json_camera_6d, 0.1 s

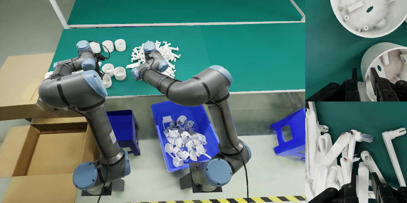R -5 -220 1271, 5 35 94, -63 74 -24, 25. L -398 -174 1247, 6 52 85, 91 33 -27, 22. Camera 1043, 0 -50 -87
{"right": {"position": [-0.005, -0.220, 1.271], "rotation": [0.773, 0.579, -0.258, -0.632, 0.737, -0.241], "gripper": 0.025}, "left": {"position": [-0.398, -0.174, 1.247], "rotation": [0.417, -0.788, 0.453, 0.907, 0.327, -0.266], "gripper": 0.022}}

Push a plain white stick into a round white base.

{"right": {"position": [-0.003, -0.217, 1.275], "rotation": [0.772, 0.580, -0.259, -0.633, 0.735, -0.243], "gripper": 0.025}, "left": {"position": [-0.398, -0.172, 1.250], "rotation": [0.416, -0.788, 0.453, 0.907, 0.326, -0.266], "gripper": 0.022}}
